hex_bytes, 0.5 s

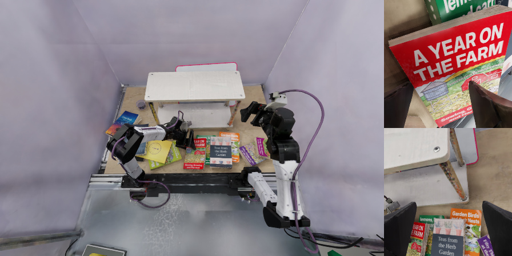R 269 590 416, -10 30 95, 96 27 2, 88. L -20 914 377, 66 75 2, 72 -63 -28, 74. Camera 952, -1 87 49, 100 1 0

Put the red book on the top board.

8008008008008008000007A078F7887FC7F97FB27B
